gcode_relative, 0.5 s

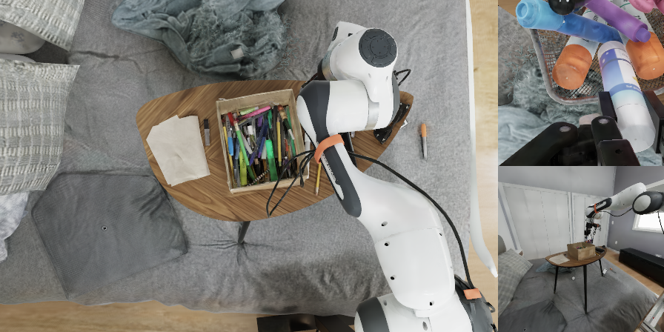R 786 81 152, 24 12 -96, -46 89 -1, 24. Camera 393 305 1194, 19 -3 -98, -14 -99 0

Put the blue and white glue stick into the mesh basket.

G91 G1 X1.4 Y0.3 Z4.2 A0.4 B-0.3 C0.0 S72.4
